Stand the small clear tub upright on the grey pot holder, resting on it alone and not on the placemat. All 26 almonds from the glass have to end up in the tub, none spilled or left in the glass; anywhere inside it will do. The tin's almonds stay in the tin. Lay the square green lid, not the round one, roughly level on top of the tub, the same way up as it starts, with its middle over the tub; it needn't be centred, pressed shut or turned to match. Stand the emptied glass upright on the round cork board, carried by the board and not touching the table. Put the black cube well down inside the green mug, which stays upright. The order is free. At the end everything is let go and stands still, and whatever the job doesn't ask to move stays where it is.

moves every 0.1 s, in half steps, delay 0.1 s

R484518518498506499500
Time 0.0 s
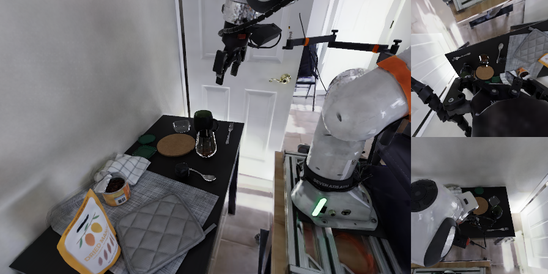C532 R515554412484597517443505418085e623481332

R469536536497510498500
R452552552498516496500
R459546549496514495500
R455548559496516495500
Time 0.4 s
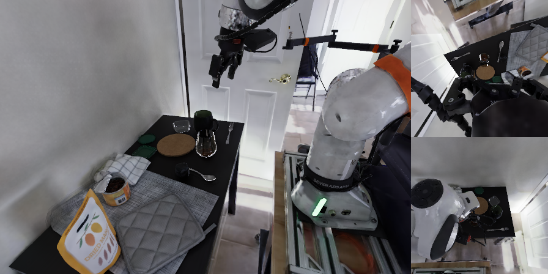C532 R511558415485598516440504420085e619477335

R450544565496518495500
R443548572496520495500
R455536559498516496500
R451540561496516495460
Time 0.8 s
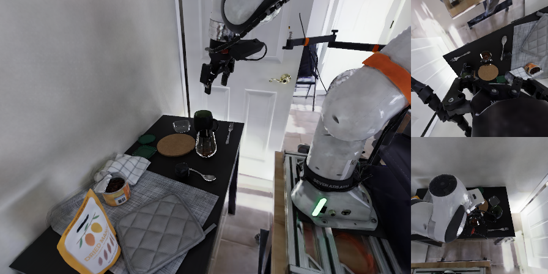C532 R505565421489598515435504424085e607471342

R449544564498518496460
R442548569498520496460
R453538557498516496462
R451542561498516496471
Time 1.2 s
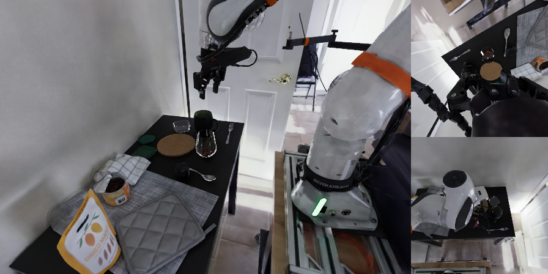C532 R499572428492599515430505429059e594467350

R446544564498516496480
R441548571498518496490
R450538558497516498500
R446542560497516498500
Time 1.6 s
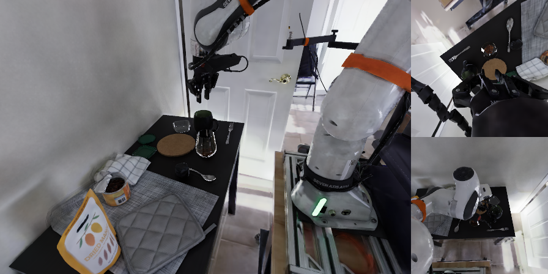C532 R494579435495599514425506434034e582466358

R444546563497518498500
R438550569497520498500
R449540557497516498500
R445544559497516498500
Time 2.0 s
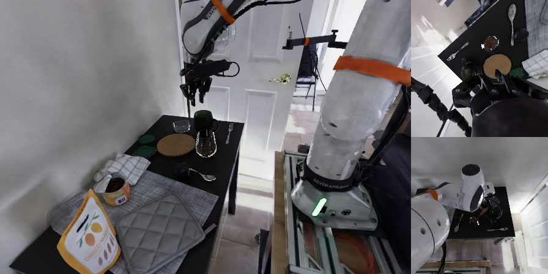C532 R487585442498599513421506439035e571467366

R442546562497518498500
R438550569497520498500
R449538557496516499500
R448542558497518498500
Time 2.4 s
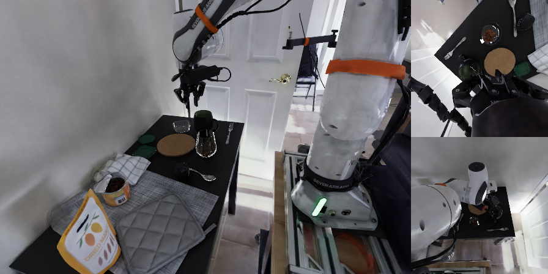C532 R481592449501599511417507444035e560470373

R445544562497518498500
R439548567495520496500
R451538554495516496500
R452544556494518495500
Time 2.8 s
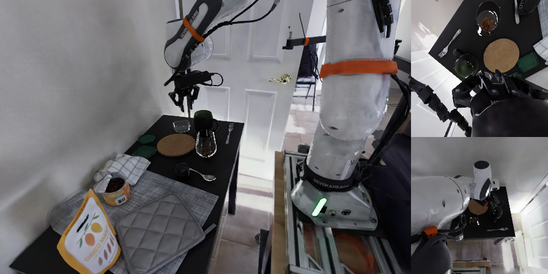C532 R474599457502599510414507450035e551476380

R450546558494520495500
R446550564494522495500
R455538551496516495500
R454542553495516494500
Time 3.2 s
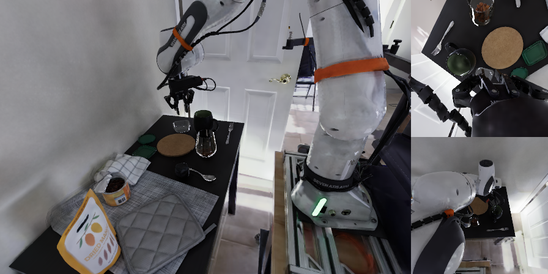C532 R468606464504600509410508456035e542483387

R451546554495518494500
R448546558494520495500
R455540551494518495500
R460540545495516496500
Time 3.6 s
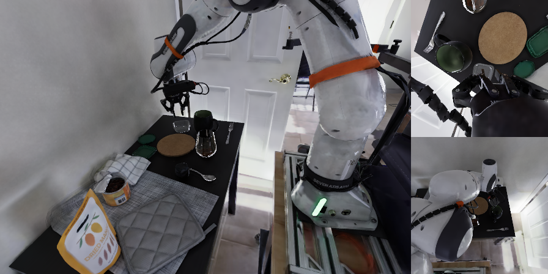C532 R462613470507600507408509462035e535491393

R466536540495514496500
R468530534495512496500
R473524530495512496500
R477520525495510496500
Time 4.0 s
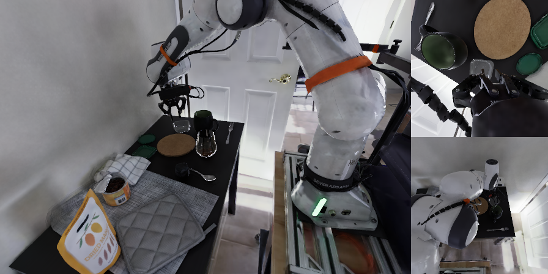C532 R458619475509599505406510467035e530499397

R482516521497510498500
R484512518497510498500
R487510515497510498500
R487508515497508498500
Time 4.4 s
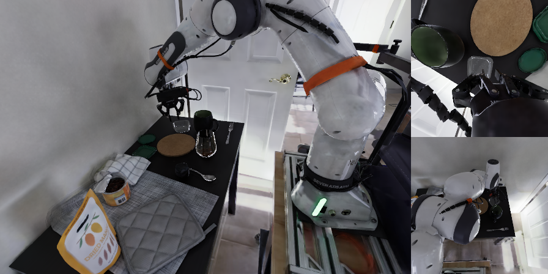C532 R455622478510599504405511469035e527505399

R487508515497508498500
R490506510497508498500
R494502508497506498500
R496498505496506499500
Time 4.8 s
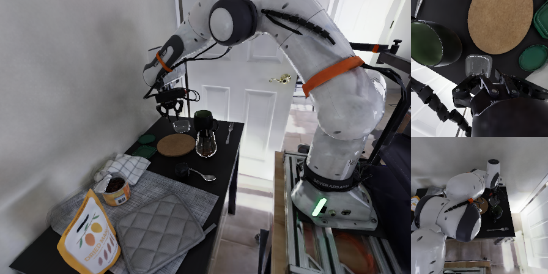C532 R454624479510599504405511471035e526508400

R498494503
R499494504
R500494503
R499496502
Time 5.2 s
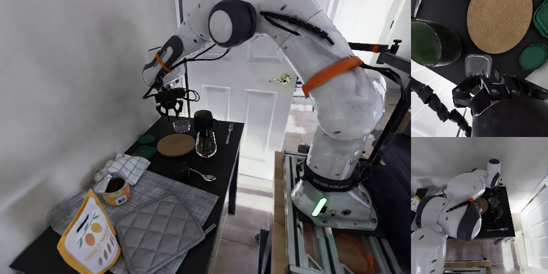C532 R454624480510599503405511472035e526509401

hold
hold
hold
hold
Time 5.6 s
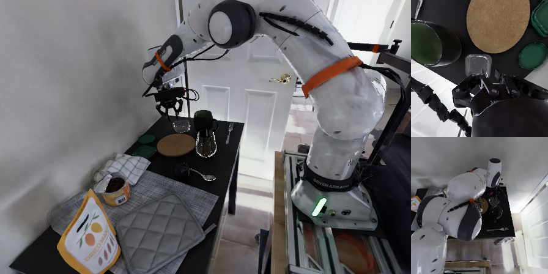C532 R453623480511599502404511473035e525509401

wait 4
R500514497
R500526497503502500500
R498534496
R496538495
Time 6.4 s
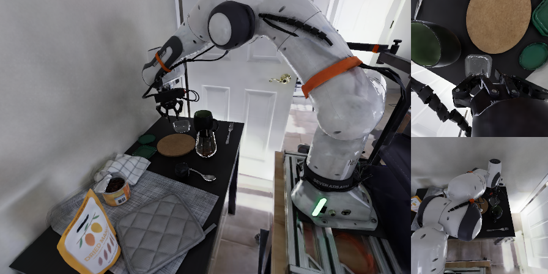C532 R454625479511599501404511474035e525510401

R494534498
R492528501503502502500
R490524503
R490522503
